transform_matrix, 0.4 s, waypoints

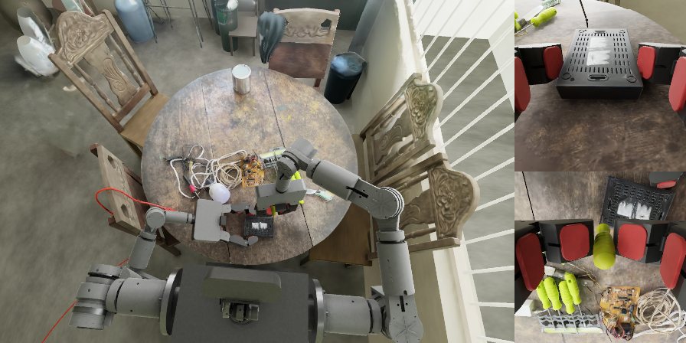R 366 -93 131, -3 0 -100, -23 97 1, 2. L 321 -8 24, 6 -91 -42, -100 -4 -6, 74. Camera 28 -24 1317, 40 2 -91, 8 -100 1
right matrix: -0.972 -0.235 -0.025 0.366 -0.235 0.972 0.003 -0.093 0.024 0.009 -1.000 0.131; gripper: 0.002
left matrix: -0.036 -0.998 0.059 0.321 -0.422 -0.038 -0.906 -0.008 0.906 -0.058 -0.419 0.024; gripper: 0.074

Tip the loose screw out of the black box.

right matrix: -0.981 0.100 -0.166 0.352 0.087 0.993 0.079 -0.127 0.173 0.063 -0.983 0.145; gripper: 0.000
left matrix: -0.039 -0.997 0.060 0.321 -0.424 -0.038 -0.905 -0.008 0.905 -0.060 -0.421 0.024; gripper: 0.062
